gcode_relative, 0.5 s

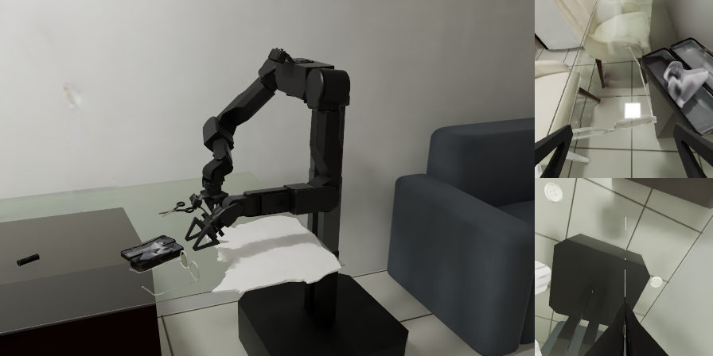R 445 -56 20, -2 1 -100, 33 -94 -1, 0. L 613 273 90, 83 9 -55, 1 -99 -15, 99. Base. Camera 914 1637 805, -35 -87 -34, -93 38 0

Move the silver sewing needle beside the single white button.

T1 G91 G1 X5.5 Y-9.0 Z12.9 A-0.1 B-0.5 C0.1 S0.0
